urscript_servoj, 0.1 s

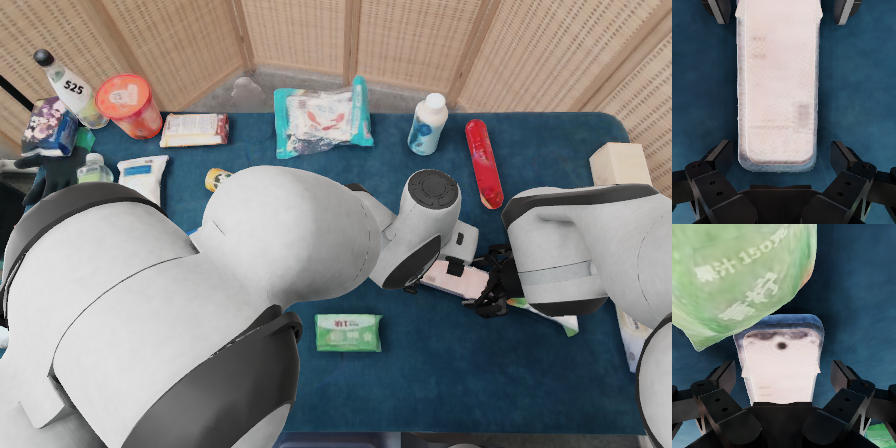R joints -7 11 -4 -154 66 150 -11, 367 -275 18, 10 44 -89, -96 28 3, 85. L joints -31 29 -13 -125 0 156 19, 398 -164 20, -3 -12 -99, -96 27 0, 85. Camera 146 -6 839, 38 2 -92, 5 -100 0
servoj([-0.1248, 0.1880, -0.0627, -2.6926, 1.1436, 2.6118, -0.1940]) # right
rq_move(0) # right
servoj([-0.5442, 0.5083, -0.2285, -2.1746, -0.0045, 2.7281, 0.3229]) # left
rq_move(0) # left

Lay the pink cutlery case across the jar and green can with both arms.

servoj([-0.1207, 0.1912, -0.0502, -2.6952, 1.1889, 2.6408, -0.2277]) # right
servoj([-0.5493, 0.5337, -0.2257, -2.1522, -0.0002, 2.7338, 0.3201]) # left
